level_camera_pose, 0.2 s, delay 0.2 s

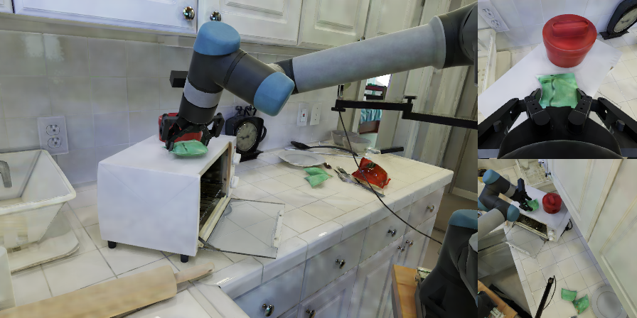R -110 216 740, -25 83 49, 89 0 45, 73. Camera 440, 2 31 95, 100 -7 0
R473554435475583549589500545073

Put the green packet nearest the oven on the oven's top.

R472555435475583549589500546085
